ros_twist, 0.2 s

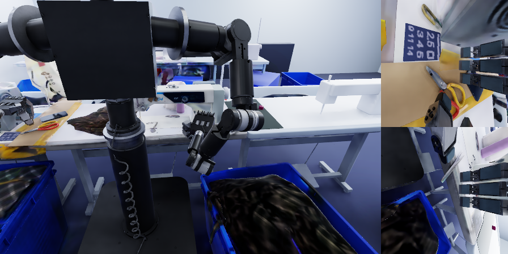R 158 -321 21, 27 5 -96, -50 86 -9, 44, tips -110 -63 133, -110 -114 134, -86 -133 134, -62 -151 127. L 335 622 61, 7 -6 -100, 80 60 2, 48, tips -112 62 133, -112 117 132, -87 135 131, -65 156 125. Camera -812 -185 621, 87 -10 -49, -11 -99 0

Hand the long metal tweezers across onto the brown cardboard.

right_twist: {linear: {x: 0.002, y: 0.002, z: 0.001}, angular: {x: 0.01, y: -0.01, z: -0.01}}
right_gripper: {position: 0.043}
right_thumb: {thumb_x: 0.000, thumb_y: 0.000, thumb_z: 0.000}
right_index: {index_x: 0.000, index_y: 0.000, index_z: 0.000}
right_middle: {middle_x: 0.000, middle_y: 0.000, middle_z: 0.000}
right_ring: {ring_x: 0.000, ring_y: 0.000, ring_z: 0.000}
left_twist: {linear: {x: 0.000, y: 0.000, z: 0.000}, angular: {x: 0.00, y: 0.00, z: 0.00}}
left_gripper: {position: 0.047}
left_thumb: {thumb_x: 0.000, thumb_y: 0.000, thumb_z: 0.000}
left_index: {index_x: 0.000, index_y: 0.000, index_z: 0.000}
left_middle: {middle_x: 0.000, middle_y: 0.000, middle_z: 0.000}
left_ring: {ring_x: 0.000, ring_y: 0.000, ring_z: 0.000}
